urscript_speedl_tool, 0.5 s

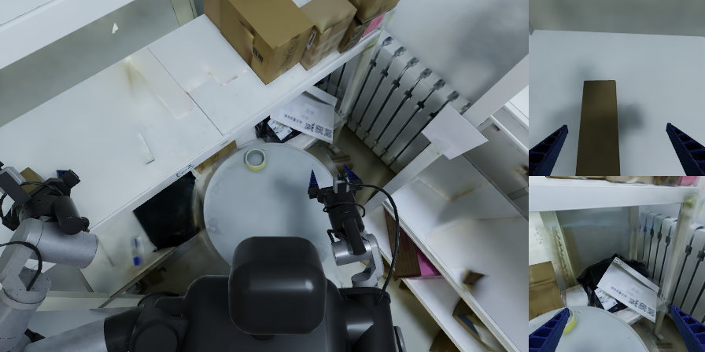R 196 1043 394, -17 24 96, 98 -1 18, 103. L -542 765 250, -61 53 59, 72 5 69, 103. Camera 1430, -1 94 34, 100 1 0

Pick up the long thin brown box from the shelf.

speedl(in_tool([0.000, 0.000, 0.000, 0.00, 0.00, 0.00]), a=5) # right
rq_move(0) # right
speedl(in_tool([-0.024, -0.026, -0.018, 0.02, -0.15, 0.02]), a=5) # left
rq_move(0) # left
